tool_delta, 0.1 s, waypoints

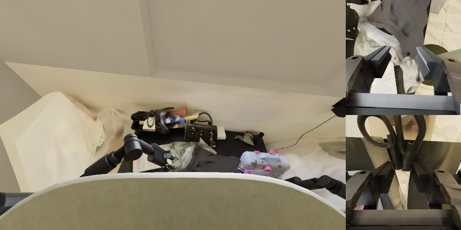R 719 958 149, 0 100 5, -14 5 -99, 31. L -4 743 261, 53 85 1, 1 0 -100, 44. Base. Camera 982, 0 75 66, 100 0 0

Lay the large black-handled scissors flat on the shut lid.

R427534409490487494469 L499499500500500500499 B500500500
